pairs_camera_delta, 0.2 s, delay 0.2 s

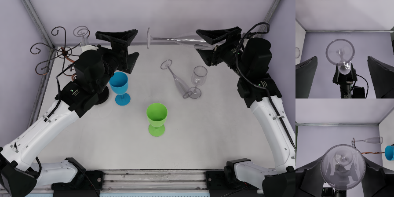R 171 -187 724, -49 -71 50, 7 54 84, 53. L -47 -170 717, 38 -78 50, 0 -54 -84, 90. Camera 958, -3 -51 -86

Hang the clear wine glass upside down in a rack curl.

R: position x=+1 y=+0 z=-2 rotation rx=+0.3 ry=-0.9 rz=+2.2 grip=-11 | L: position x=-2 y=+0 z=-2 rotation rx=+0.7 ry=-0.2 rz=-0.4 grip=+1
